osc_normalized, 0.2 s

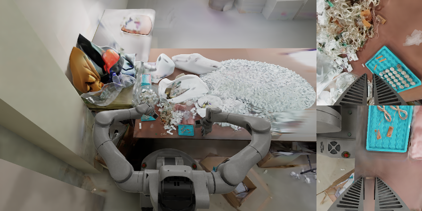R 464 -276 18, 0 0 -100, 100 5 0, 25. L 656 159 65, 49 -6 -87, -63 66 -40, 13. Camera -131 50 1296, 57 3 -82, 2 -100 -3

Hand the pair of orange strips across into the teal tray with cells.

[-0.002, 0.004, -0.021, 0.000, 0.000, 0.000, 0.56, 0.000, 0.000, 0.000, 0.000, 0.000, 0.000, 0.78]
